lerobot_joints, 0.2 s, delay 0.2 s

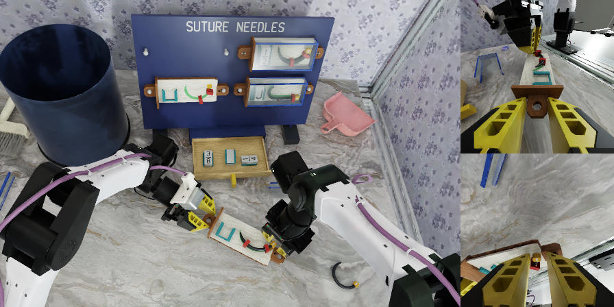R joints 20 91 63 -65 -10 67, 231 -190 75, -12 14 -98, -75 -66 -1, 22. L joints -31 132 89 -43 72 87, 293 -42 58, -45 -84 -31, -88 48 0, 28. Camera -1 2 841, 51 -11 -85, -4 -99 11
{"right_j1.pos": 19.6, "right_j2.pos": 91.4, "right_j3.pos": 62.7, "right_j4.pos": -64.6, "right_j5.pos": -10.4, "right_j6.pos": 66.9, "right_grip.pos": 24, "left_j1.pos": -30.8, "left_j2.pos": 132.5, "left_j3.pos": 89.0, "left_j4.pos": -43.4, "left_j5.pos": 72.3, "left_j6.pos": 87.2, "left_grip.pos": 30}

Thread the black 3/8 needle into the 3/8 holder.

{"right_j1.pos": 19.1, "right_j2.pos": 93.4, "right_j3.pos": 63.3, "right_j4.pos": -64.9, "right_j5.pos": -11.7, "right_j6.pos": 66.2, "right_grip.pos": 0, "left_j1.pos": -30.8, "left_j2.pos": 132.4, "left_j3.pos": 88.5, "left_j4.pos": -43.4, "left_j5.pos": 72.1, "left_j6.pos": 87.1, "left_grip.pos": 15}
